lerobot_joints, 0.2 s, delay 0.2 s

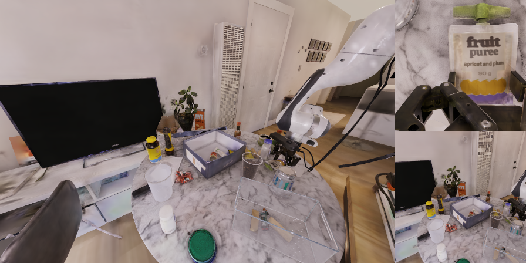R joints -31 28 8 -141 46 168 52, 409 -185 29, 12 17 -98, 84 -54 1, 67. Camera 331 530 527, 65 -61 -44, -69 -72 -3
{"j1.pos": -31.0, "j2.pos": 27.7, "j3.pos": 7.7, "j4.pos": -140.6, "j5.pos": 46.5, "j6.pos": 168.0, "j7.pos": 52.2, "grip.pos": 76}

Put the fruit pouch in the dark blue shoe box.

{"j1.pos": -23.3, "j2.pos": 0.9, "j3.pos": -0.9, "j4.pos": -150.1, "j5.pos": 25.6, "j6.pos": 151.4, "j7.pos": 75.2, "grip.pos": 31}
